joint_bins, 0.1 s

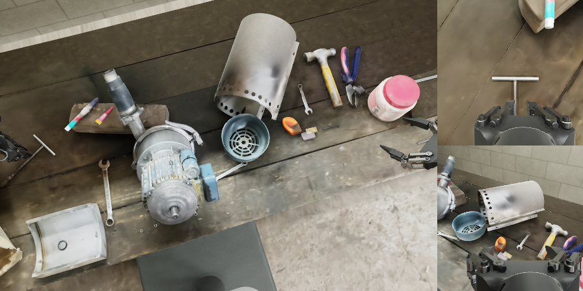R joints 55 -41 -65 96 37 -26 -79, 304 -564 262, 71 40 -59, 51 -86 4, 89. L joints 128 69 -33 -60 -93 14 48, 586 369 58, 5 -9 -99, -84 -54 0, 21. Camera 186 -95 1073, 25 -7 -97, -29 -96 0

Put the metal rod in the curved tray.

128 128 128 128 128 128 128 255 129 128 128 129 128 127 128 59
